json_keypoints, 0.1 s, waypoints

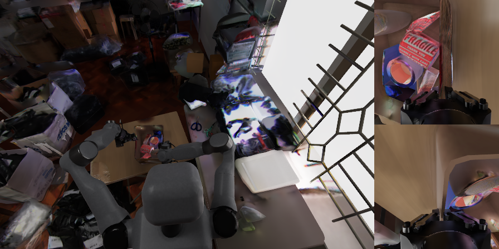R 621 63 100, 74 10 -66, -1 99 14, 6. L 662 270 106, 34 -27 -90, -3 95 -30, 11. Camera -124 -65 1223, 62 -4 -78, -9 -100 -2
{"right": {"points": [531.9, 51.0, 179.5, 621.1, 50.1, 98.3, 620.9, 75.7, 101.9]}, "left": {"points": [621.5, 302.8, 214.0, 661.5, 284.5, 101.4, 662.4, 255.4, 110.6]}}

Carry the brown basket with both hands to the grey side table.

{"right": {"points": [530.7, 51.0, 218.2, 621.1, 53.0, 138.7, 620.9, 72.8, 141.5]}, "left": {"points": [619.1, 303.1, 253.0, 661.6, 279.5, 142.9, 662.3, 260.4, 149.0]}}
